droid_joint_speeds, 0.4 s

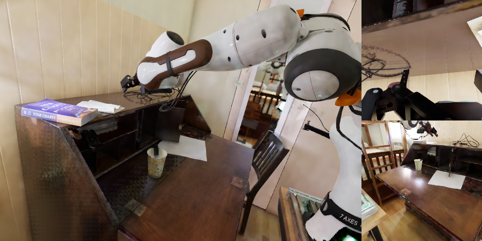R joints 40 47 -54 -88 38 162 3, 854 -74 326, 66 -29 -69, 39 92 -2, 88. Camera 353 589 505, 32 -89 -33, -90 -39 17

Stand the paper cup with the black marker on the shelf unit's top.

[0.51, -0.12, -0.26, -0.56, 0.00, 0.23, 0.15, 0.00]
